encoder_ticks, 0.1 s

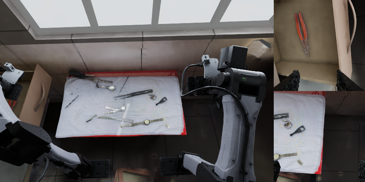R joints -13 78 98 -84 -7 -13, 280 -272 297, 44 2 -90, 1 -100 -1, 94. L joints 40 106 110 -68 -10 54, 314 534 233, 21 41 -89, -16 -88 -44, 46. Camera 7 -25 821, 45 0 -89, -3 -100 -2
1903,2937,3159,1096,1973,1905,94,2503,3252,3297,1270,1932,2662,46

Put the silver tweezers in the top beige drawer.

1903,2937,3159,1096,1973,1905,94,2431,3119,3126,1265,2026,2709,46
